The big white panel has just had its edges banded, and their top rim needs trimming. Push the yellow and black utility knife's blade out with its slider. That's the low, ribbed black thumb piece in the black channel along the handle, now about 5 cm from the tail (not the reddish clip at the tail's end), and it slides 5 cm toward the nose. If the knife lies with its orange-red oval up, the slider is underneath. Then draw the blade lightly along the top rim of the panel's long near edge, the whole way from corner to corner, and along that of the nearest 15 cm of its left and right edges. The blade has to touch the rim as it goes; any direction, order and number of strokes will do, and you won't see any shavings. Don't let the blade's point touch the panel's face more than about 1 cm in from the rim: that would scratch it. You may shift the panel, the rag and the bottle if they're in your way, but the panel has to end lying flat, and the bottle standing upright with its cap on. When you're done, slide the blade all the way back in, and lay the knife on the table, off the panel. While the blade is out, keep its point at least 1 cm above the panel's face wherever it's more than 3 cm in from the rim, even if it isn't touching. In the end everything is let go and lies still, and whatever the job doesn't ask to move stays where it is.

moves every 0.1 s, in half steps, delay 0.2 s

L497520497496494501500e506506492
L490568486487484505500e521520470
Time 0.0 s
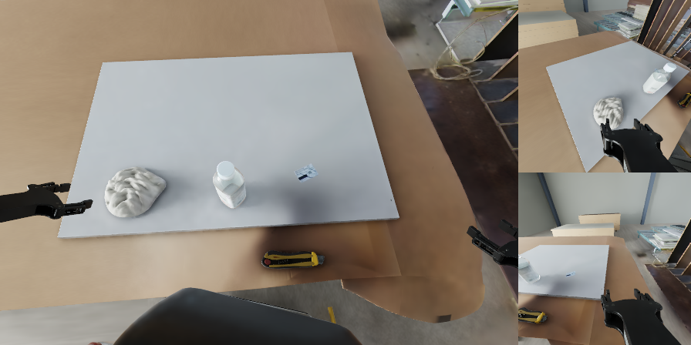C565 R615634278484556581598502517063e589612185 L405635297533582547584498445063e391605225

L489616472480472509500e539532449
L497632464481470513500e552538435
L510612465486476512500e555532439
L513568476494486508500e539520459
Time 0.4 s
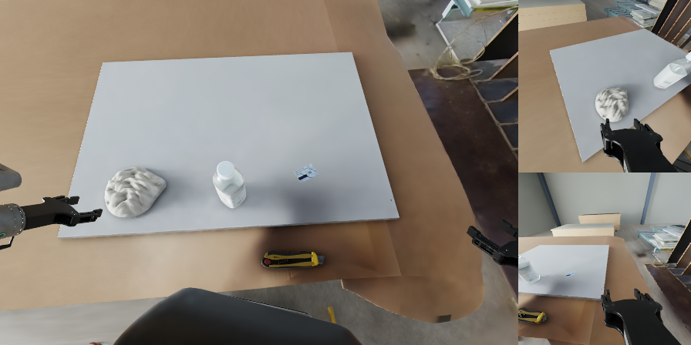C565 R615634278484556581598502517063e589612185 L403651294522588542590498457063e395609219

L506526490499494502500e518508483
L500506500
hold
hold
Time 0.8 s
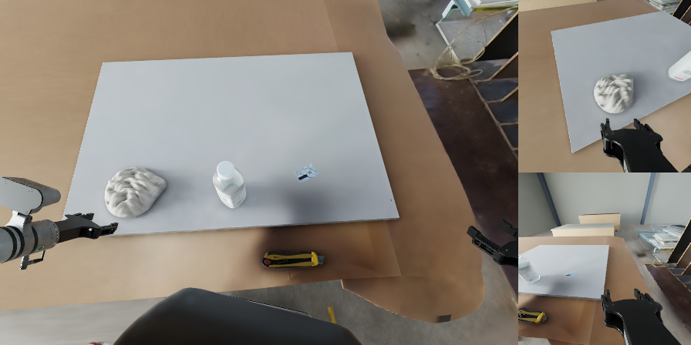C565 R615634278484556581598502517063e589612185 L405663290515591540594501465063e402613212

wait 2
L500512502
L503524503
L505530505
L503526503
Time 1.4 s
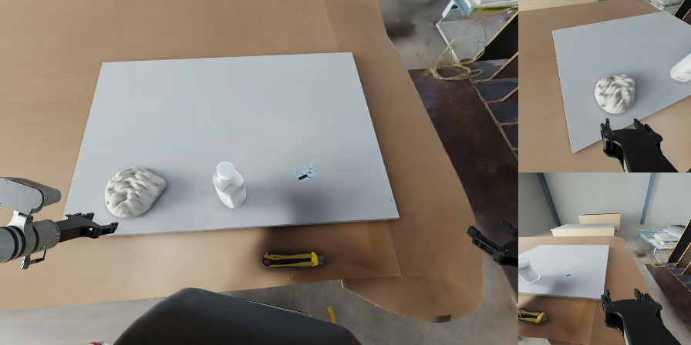C565 R615634278484556581598502517063e589612185 L405665290514590540594500466063e403613212

L503526505
L503528505
L503530505
L503526505
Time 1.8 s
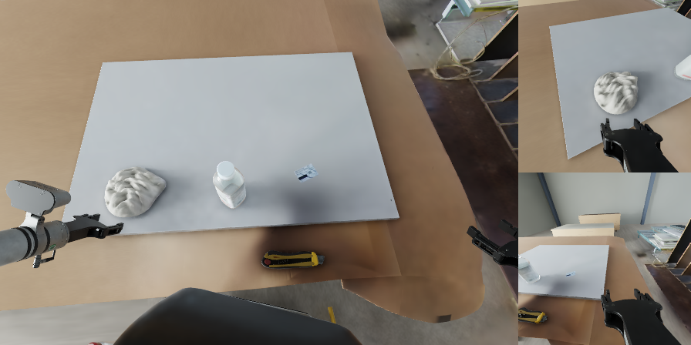C565 R615634278484556581598502517063e589612185 L405670291514591540594500466063e406615212

L508516515
L510510524
L512508530
L510506524
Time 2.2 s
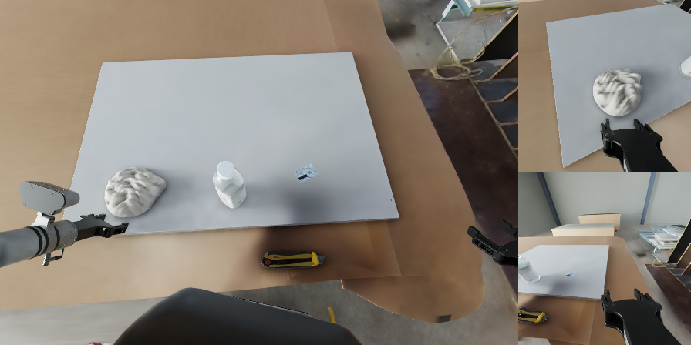C565 R615634278484556581598502517063e589612185 L406675293514591540594500465063e407617213

L512502524
L511500526
L511500528
L511500526
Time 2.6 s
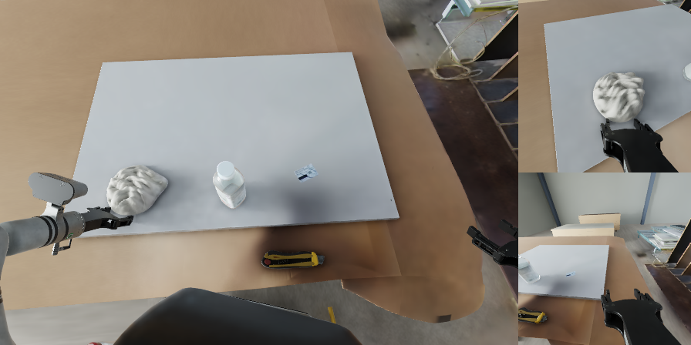C565 R615634278484556581598502517063e589612185 L408676299514591540594500465063e407618217

L511500526
L509498529
L509498529
L511498526
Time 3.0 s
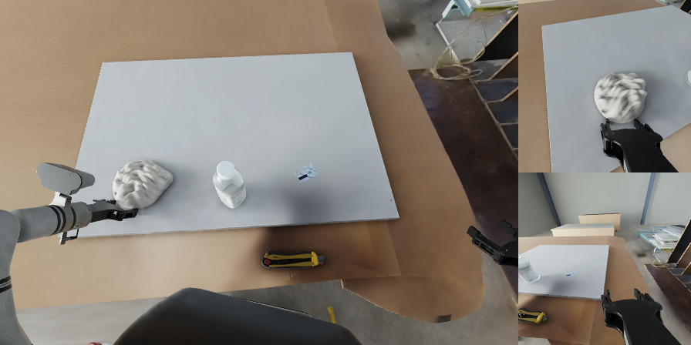C565 R615634278484556581598502517063e589612185 L410676304515591540594500465063e407618222

L511500526
L509500529
L510498531
L509498527
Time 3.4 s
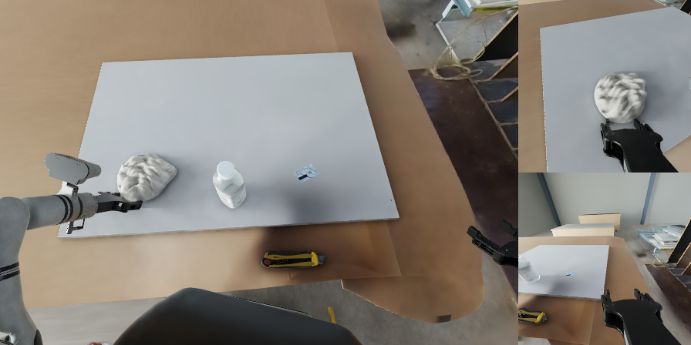C565 R615634278484556581598502517063e589612185 L412676309515591540594500465063e407619227

L511498526
L509500529
L510498531
L509498527
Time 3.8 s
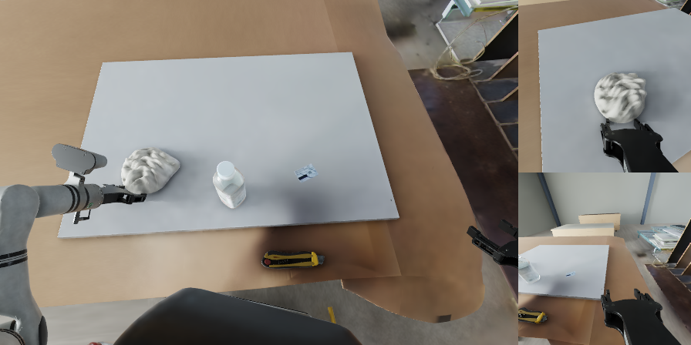C565 R615634278484556581598502517063e589612185 L414676314515591540594500465063e407619232

L511498526
L511498528
L510498531
L509498529
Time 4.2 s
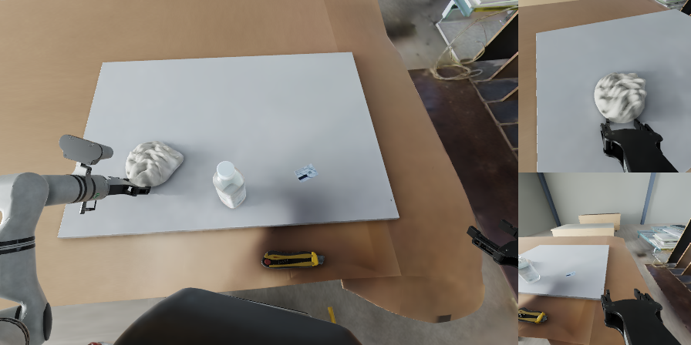C565 R615634278484556581598502517063e589612185 L416676320515591540594500465063e407618237

L509498527
L509498529
L510498531
L509498529
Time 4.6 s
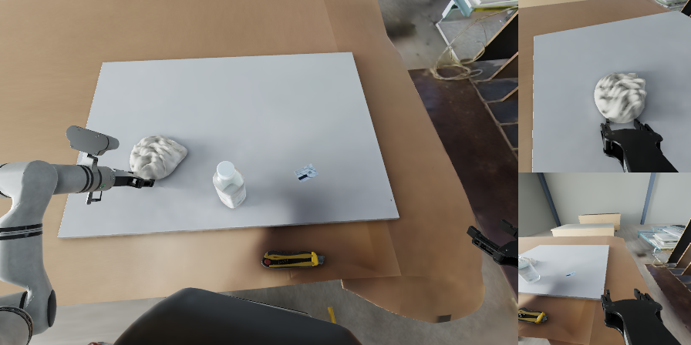C565 R615634278484556581598502517063e589612185 L418676325515591540594500465063e408618242

L509498527
L509498527
L512498530
L509498529
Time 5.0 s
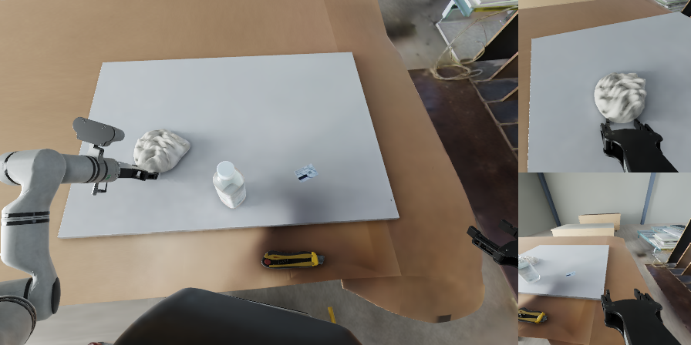C565 R615634278484556581598502517063e589612185 L420676330515591540594500465063e409617247

L509498529
L509498529
L512498530
L509498527
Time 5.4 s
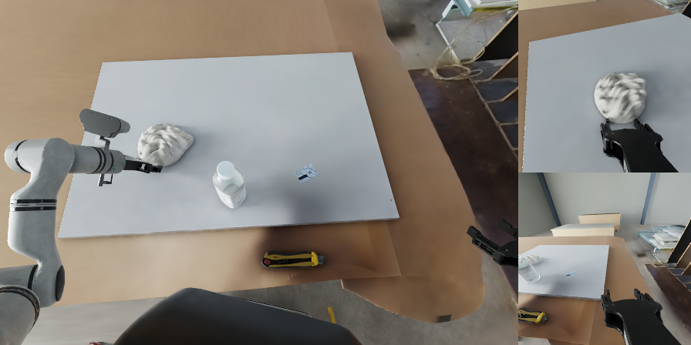C565 R615634278484556581598502517063e589612185 L422676336515591540594500465063e410615252

L509492527
L509488527
L509486529
L505490519
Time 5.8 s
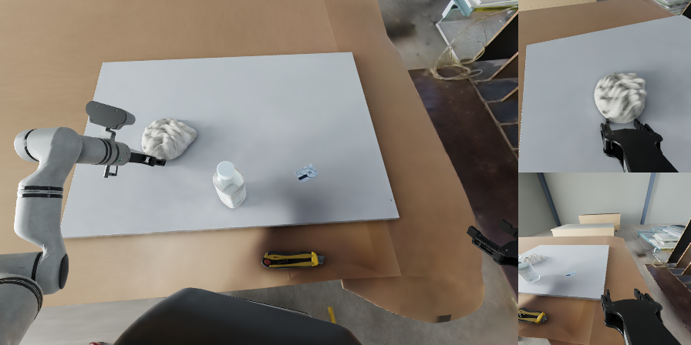C565 R615634278484556581598502517063e589612185 L424675341515591540594500465063e411614257

L499482504
L496476493
L496472491
L493474489
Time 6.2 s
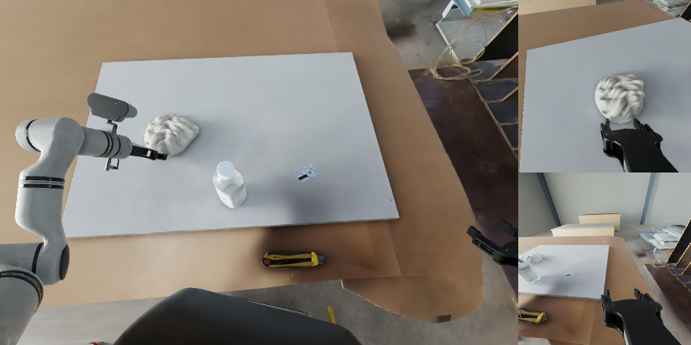C565 R615634278484556581598502517063e589612185 L425673343515591540594500465063e412612260

L493474489
L493472489
L495472489
L493474489
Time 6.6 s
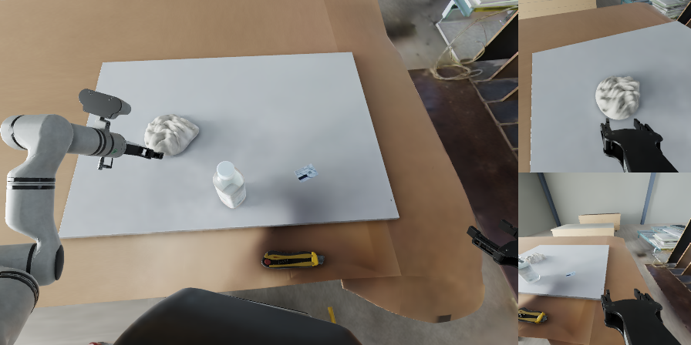C565 R615634278484556581598502517063e589612185 L424667341515591540594500465063e410611259

L493474489
L493472489
L495472489
L495476489
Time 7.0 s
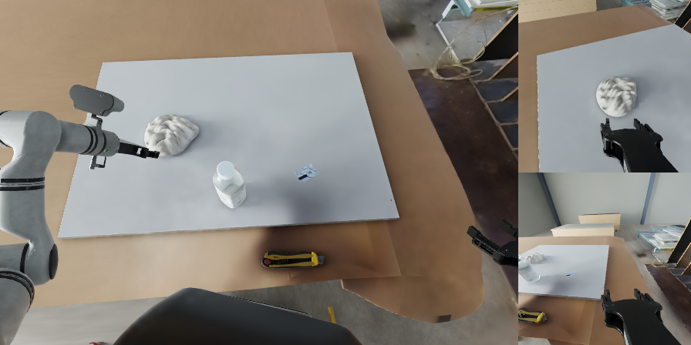C565 R615634278484556581598502517063e589612185 L423662339515591540594500465063e408610259

L496486493
L497494497
hold
hold
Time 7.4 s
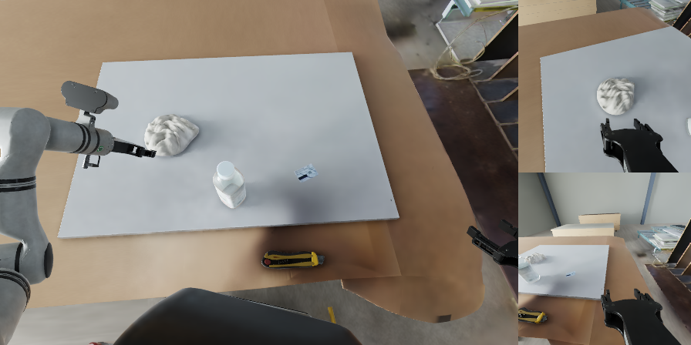C565 R615634278484556581598502517063e589612185 L423658338515591540594501465063e407609260

hold
L510488506502500500500e497496505
L543456522507508496500e494484518
L589418535515520494500e490466534
L631386535520530491500e487450547
L657374510518538491500e487436555
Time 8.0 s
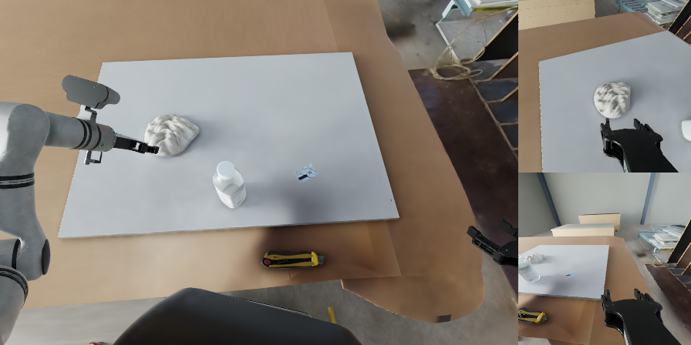C565 R615634278484556581598502517063e589612185 L428653340518589542593500462063e406606262

L669376474515542494500e488422559
L661396434508546498500e491412556
L634424402499544504500e494408551
L599452384492538510500e498406542
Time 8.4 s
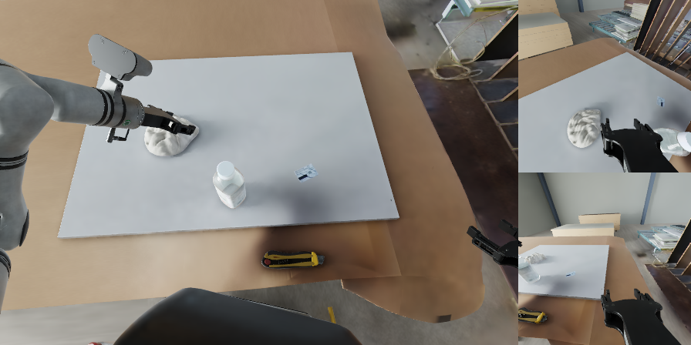C565 R615634278484556581598502517063e589612185 L460629339534583544580499440063e404594272

L560478380489532515500e500412531
L528494392490524517500e501426520
L510500417491516515500e502442514
L500502451494510510500e502464508
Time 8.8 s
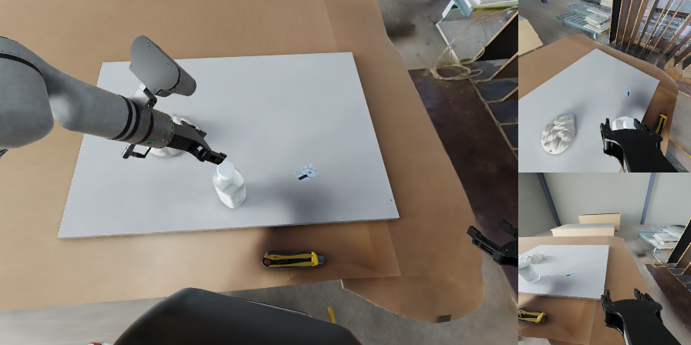C565 R615634278484556581598502517063e589612185 L478621315538587530563499422063e403577280

L499500482497504505500e501484504
hold
hold
hold
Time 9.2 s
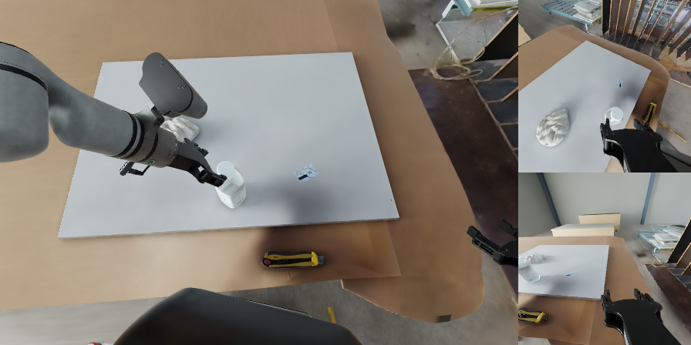C565 R615634278484556581598502517063e589612185 L479621307535591525558500419063e403570281

hold
L503512503
L508522506
L510526508
L510524506
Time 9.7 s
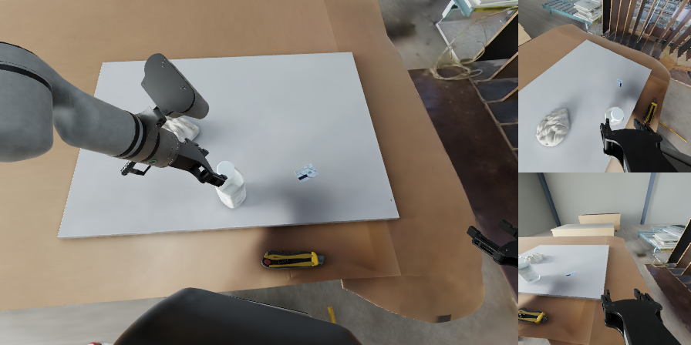C565 R615634278484556581598502517063e589612185 L479622307534591525558500419063e404570281

L508522506
L508520506
L508520506
L507516502
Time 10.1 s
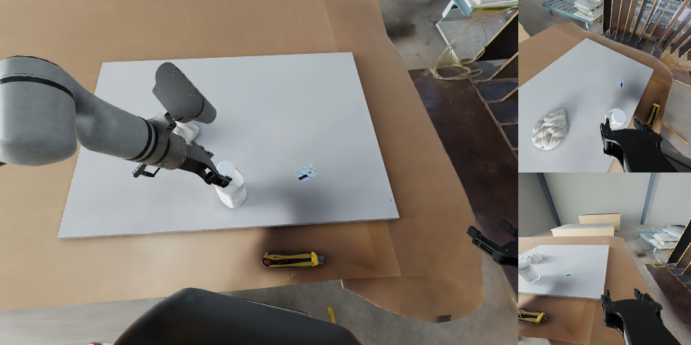C565 R615634278484556581598502517063e589612185 L480627308534591524559500419063e405573282

L507512502
L505512503
L505512505
L505512503
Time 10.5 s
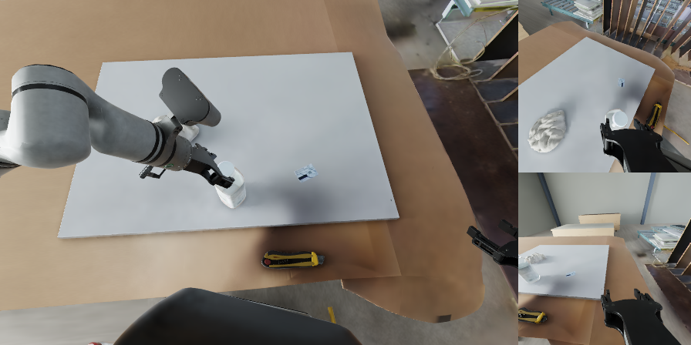C565 R615634278484556581598502517063e589612185 L482630309534591524559500419063e405576282

L505510503
L505510503
L505510503
L504508501
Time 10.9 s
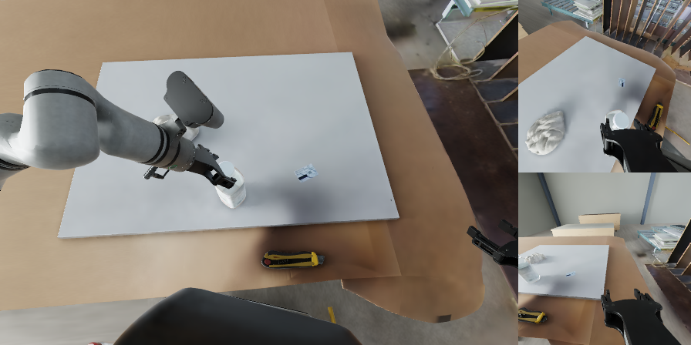C565 R615634278484556581598502517063e589612185 L482632310534591524559500419063e406577282

L502508501
L502506501
L502506501
L504506501
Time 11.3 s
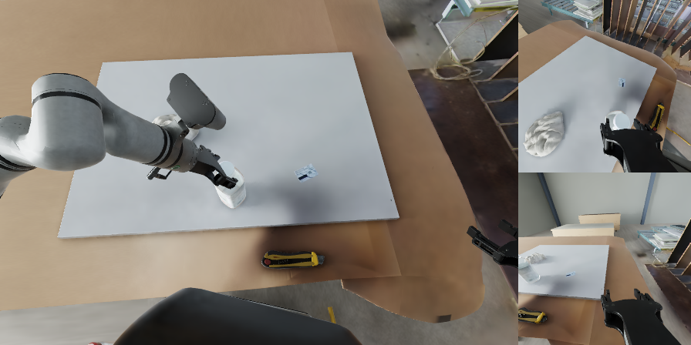C565 R615634278484556581598502517063e589612185 L483633310534591524559500419063e406578282

L502506501
L502506501
L503506503
L505508503
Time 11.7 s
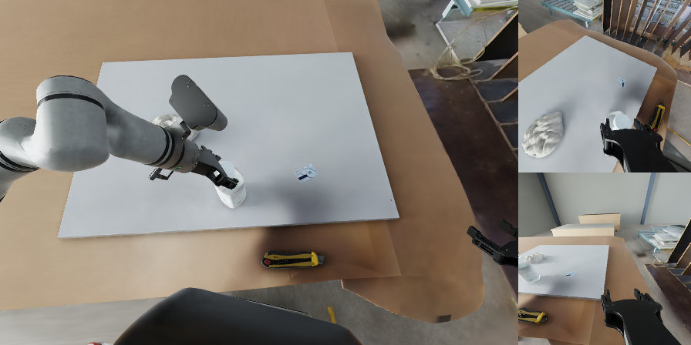C565 R615634278484556581598502517063e589612185 L483634310534591524559500419063e407578282

L504506501
L504506501
L502506501
L502504501502502500460
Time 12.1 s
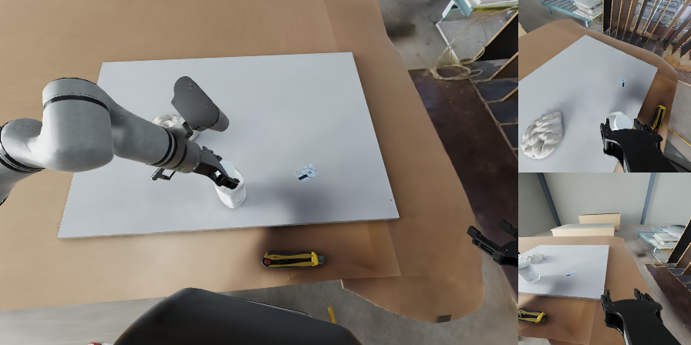C565 R615634278484556581598502517063e589612185 L484635311534591524559500419063e407579282

L502502500502502500460
L502502500500502500460
L502502500500502500465
L500502500500502502465
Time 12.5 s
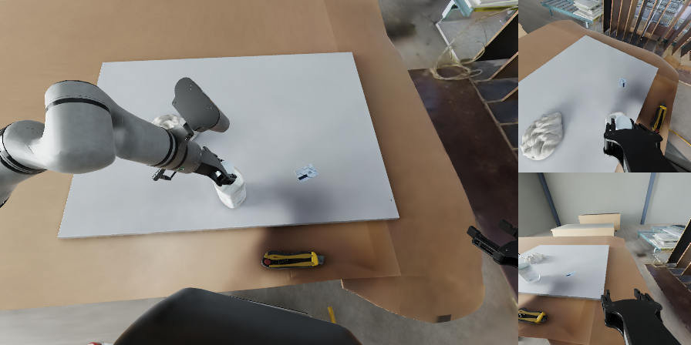C565 R615634278484556581598502517063e589612185 L484636311534591525559500419037e407580282

L500502498500500502465
hold
hold
hold
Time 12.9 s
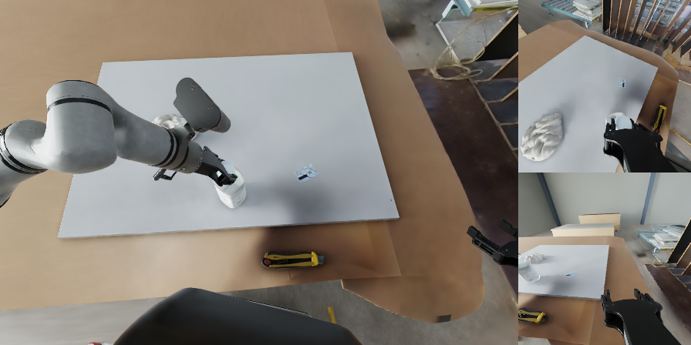C565 R615634278484556581598502517063e589612185 L484636311534591525558500419037e407580282

hold
L499490504
L499480511
L502470516
L505464519
L504466517
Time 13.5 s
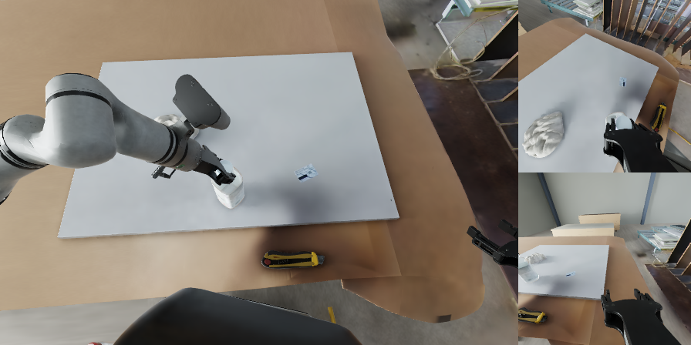C565 R615634278484556581598502517063e589612185 L483634312533591524559500419037e408578283

L504468517
L506478523
L505486530
L506490533
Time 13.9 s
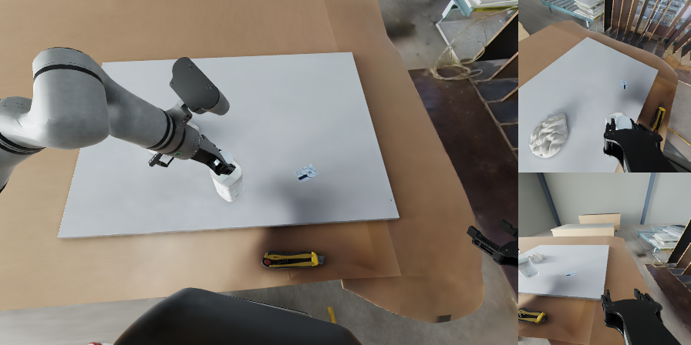C565 R615634278484556581598502517063e589612185 L484630315533591524559500419037e409575284

L508492533
L508492533
L508492533
L507492527
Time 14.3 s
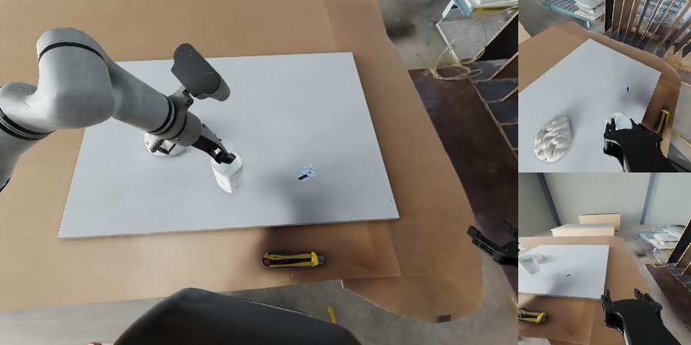C565 R615634278484556581598502517063e589612185 L484629320533591524559500419037e410574285

L507494527
L507494529
L508494533
L508492533
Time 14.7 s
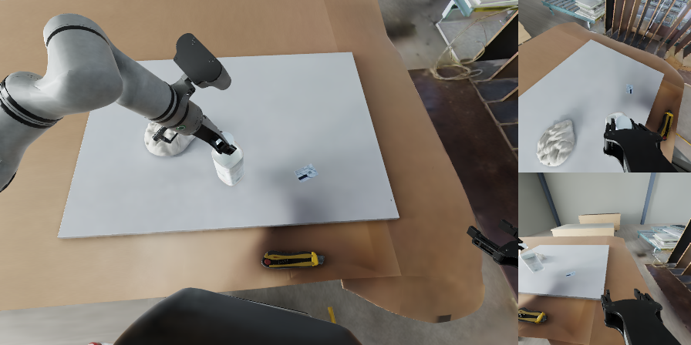C565 R615634278484556581598502517063e589612185 L484629326533591524559500419037e412573286

L506492533
L508492533
L507494527
L509494527
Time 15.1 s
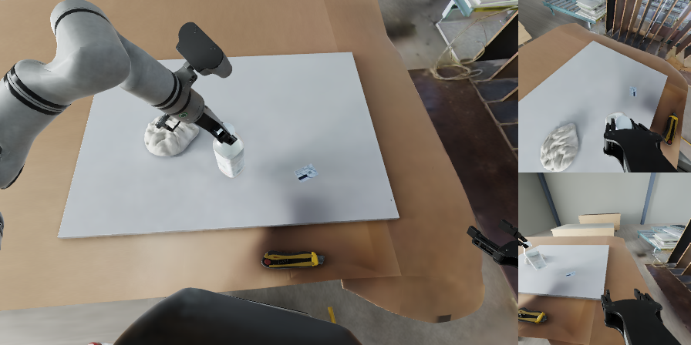C565 R615634278484556581598502517063e589612185 L484629332533591524559500419037e414573287

L508494531
L508492533
L508492533
L508492533
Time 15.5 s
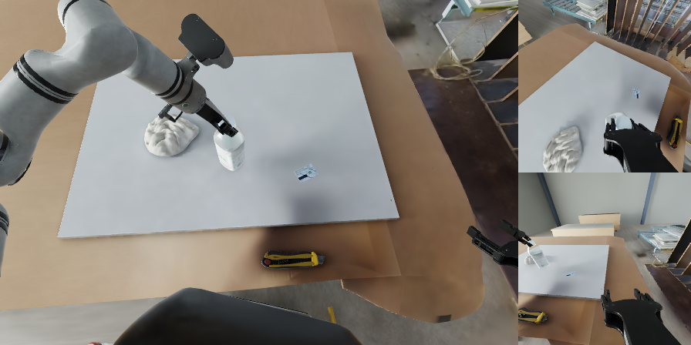C565 R615634278484556581598502517063e589612185 L484629337533591524559500419037e417572288

L508492533
L507492529
L509498527
L507502529
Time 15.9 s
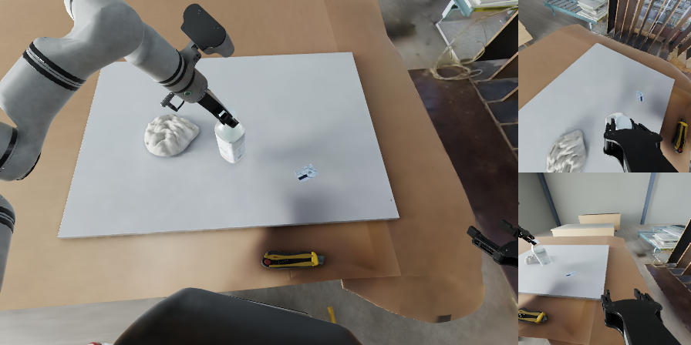C565 R615634278484556581598502517063e589612185 L485629343533591524559500419037e420571289

L507504529
L508504531
L510500522
L508506515
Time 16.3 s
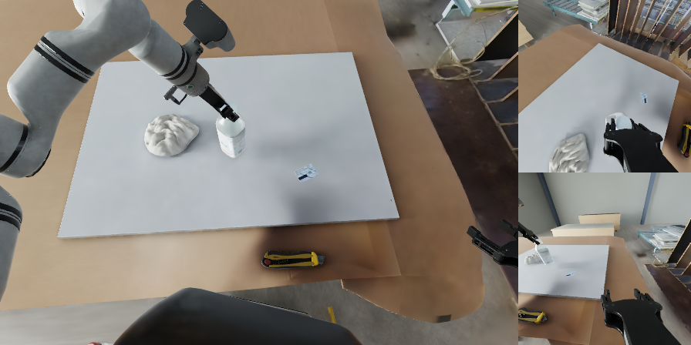C565 R615634278484556581598502517063e589612185 L485631348533591524559500419037e424571290

L507514513
L504512509
L504508507
L505508505
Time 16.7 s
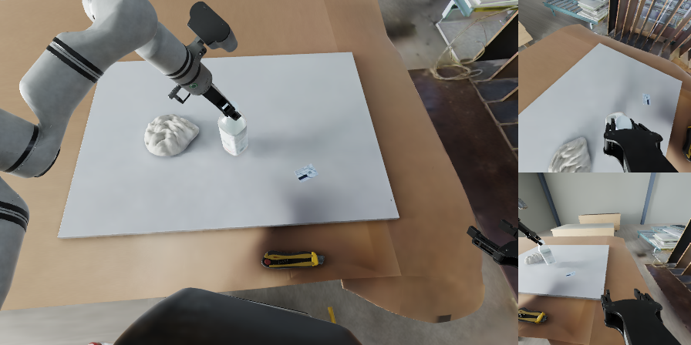C565 R615634278484556581598502517063e589612185 L485634350533591524559500419037e426571291

L503510503
L503508503
L503504503501502498527
L500504502500502498527
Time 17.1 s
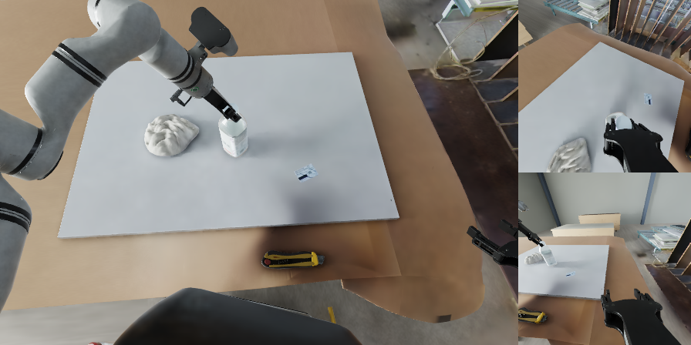C565 R615634278484556581598502517063e589612185 L486636351533591525559500419037e426573290

L498504499500500500524
L502498501500500500507
L502496501
L504496501
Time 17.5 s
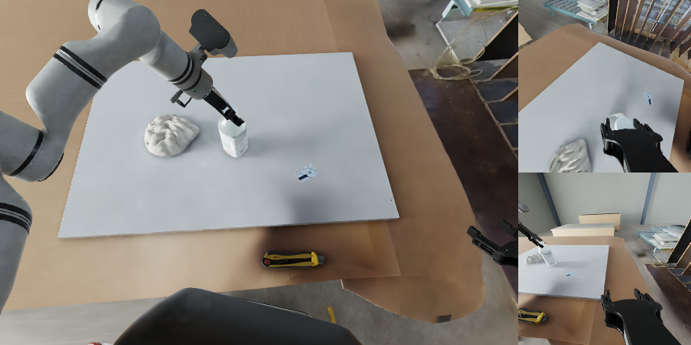C565 R615634278484556581598502517063e589612185 L485637351534591524558500419062e425573290

L504496501
L498486499
L493476496
L490470494
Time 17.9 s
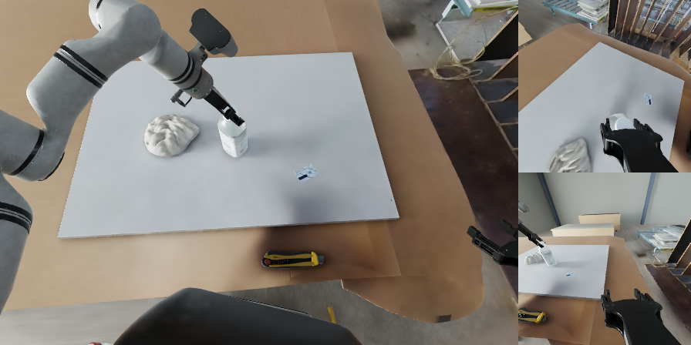C565 R615634278484556581598502517063e589612185 L486636351534591524559500419062e426573290

L490472494
L490472494
L493480496
L493480498
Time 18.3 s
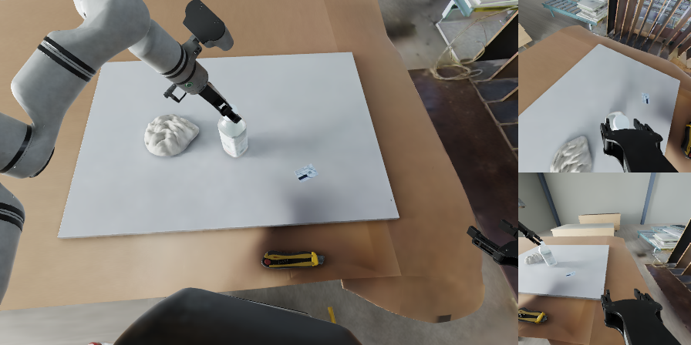C565 R615634278484556581598502517063e589612185 L484631349534591524558500419062e424571290

L490476494
L490470494
L490470494
L490470494
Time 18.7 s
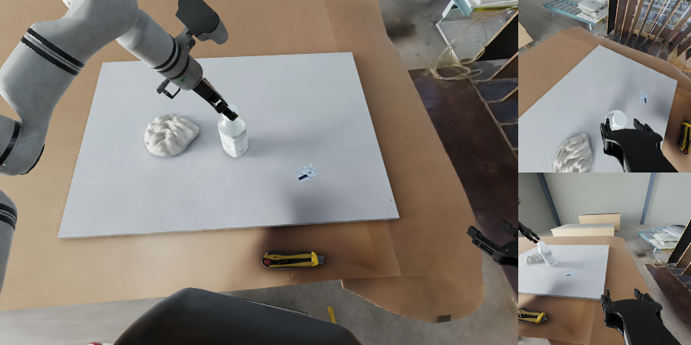C565 R615634278484556581598502517063e589612185 L482627348534591524558500419062e422569290

L493480498
L498492500
hold
hold
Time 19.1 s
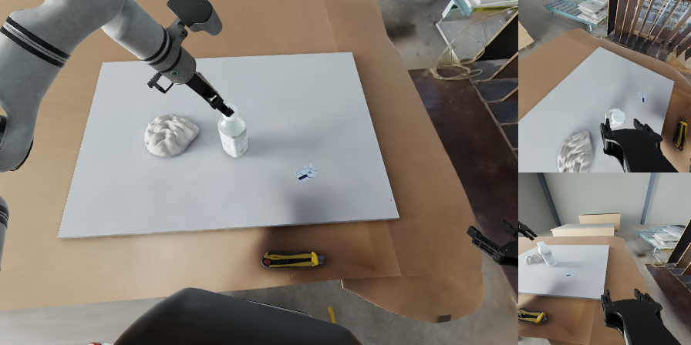C565 R615634278484556581598502517063e589612185 L481623347534591524558500419062e421566290

hold
L509500485500502500500e498502500
L526502448497508505500e502506501
L539506410494514510500e511508501
L541508393495518514500e516508504
L529508402498518515500e516508504
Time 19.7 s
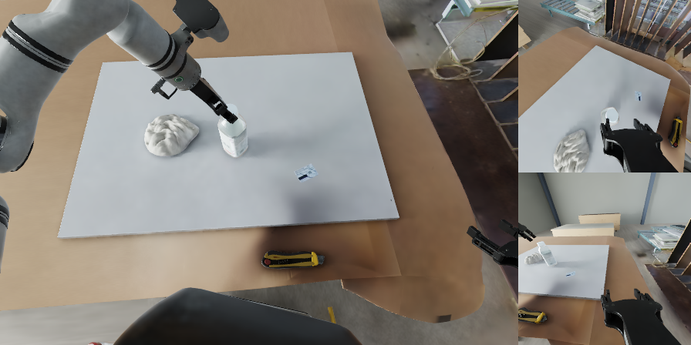C565 R615634278484556581598502517063e589612185 L484623340533592522556500417062e421567290

L512508433499512511500e511506503
L503506472499506504500e504504501
L499502494
hold
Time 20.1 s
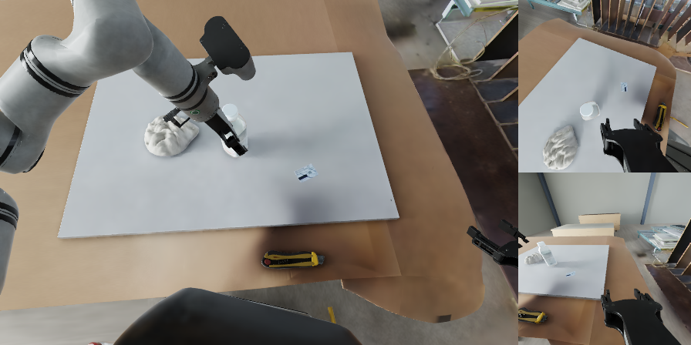C565 R615634278484556581598502517063e589612185 L489624324527595517548502412062e423568290

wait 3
L504518491501504504500e506508500
L520562464499514511500e521528501
L540616424496528517500e539552500
L558648380495542520500e554572494
